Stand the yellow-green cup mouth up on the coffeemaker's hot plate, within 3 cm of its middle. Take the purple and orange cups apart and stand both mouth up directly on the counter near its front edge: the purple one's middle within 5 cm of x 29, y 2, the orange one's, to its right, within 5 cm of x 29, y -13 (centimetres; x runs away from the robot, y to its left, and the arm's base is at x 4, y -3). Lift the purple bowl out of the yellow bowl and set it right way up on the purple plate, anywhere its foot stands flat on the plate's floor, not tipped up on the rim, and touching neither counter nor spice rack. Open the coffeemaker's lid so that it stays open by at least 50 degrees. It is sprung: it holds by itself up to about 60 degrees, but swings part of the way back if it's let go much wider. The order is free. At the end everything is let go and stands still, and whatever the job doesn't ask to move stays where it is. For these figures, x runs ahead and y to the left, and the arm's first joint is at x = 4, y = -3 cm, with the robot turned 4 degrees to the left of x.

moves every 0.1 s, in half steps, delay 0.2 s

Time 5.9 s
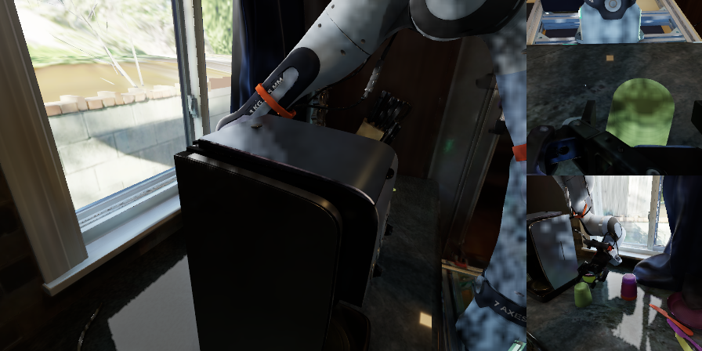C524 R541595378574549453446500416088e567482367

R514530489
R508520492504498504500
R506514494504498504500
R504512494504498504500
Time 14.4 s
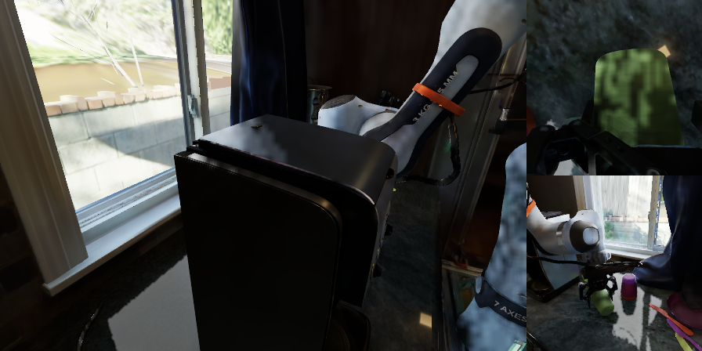C524 R553609399522597508543497410088e613464349

R479494519512502490500
R481494517508500498500
R481490515508500500500
R483490513508500500500
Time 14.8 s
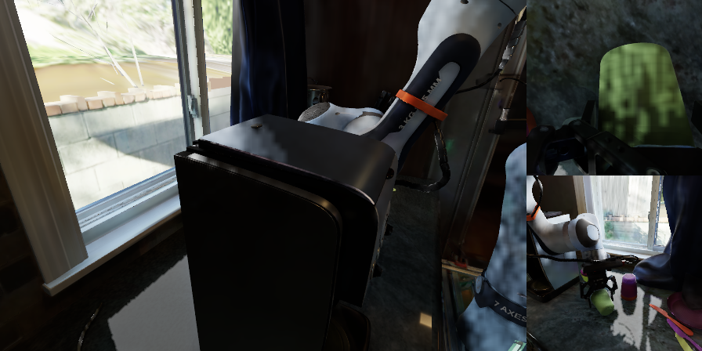C524 R553610401534593512542497410088e605465350

R484490511508500502500
R486492507506500502460
R490496504504500500460
R494498500502500500460
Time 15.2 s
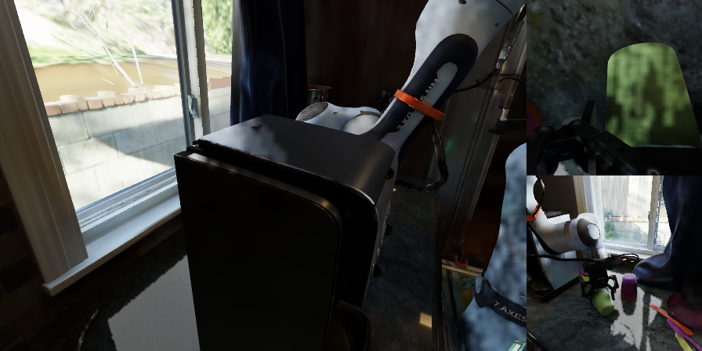C524 R552609402533593514542499409087e605465350

R496500500502500500460
R498492498500502502460
R500482498498504506460
R501460480494512512460
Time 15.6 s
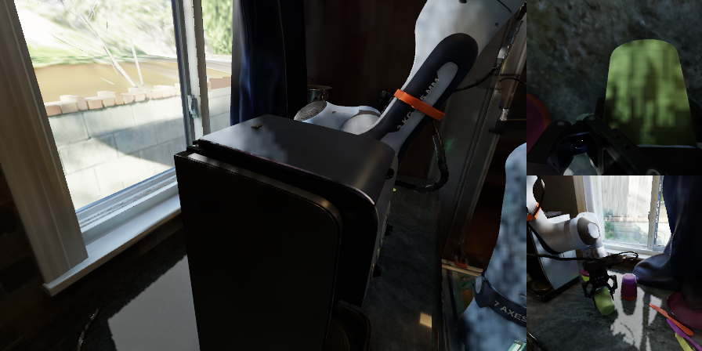C524 R551608402533593516542500409072e605465350

R506438462491522518490
R511418426491532524490
R514408394491538528490
R519418379493536528490
